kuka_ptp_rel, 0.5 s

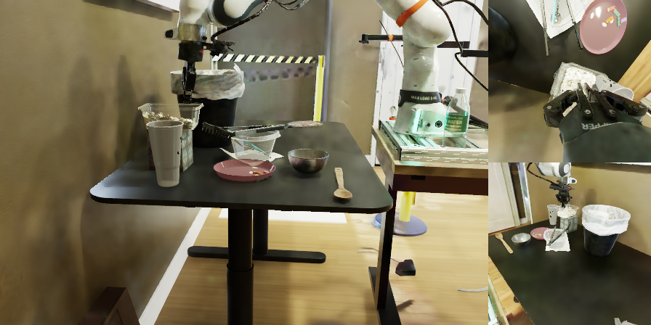R joints 5 46 19 -76 -14 126 1, 723 258 219, 9 8 -99, -41 91 4, 13. Camera 328 1552 388, 16 -95 -27, -99 -17 0

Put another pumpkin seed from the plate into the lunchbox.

PTP_REL {A1 1.06, A2 2.61, A3 -1.59, A4 1.43, A5 -0.10, A6 2.36, A7 5.30}
GRIP(0.1)
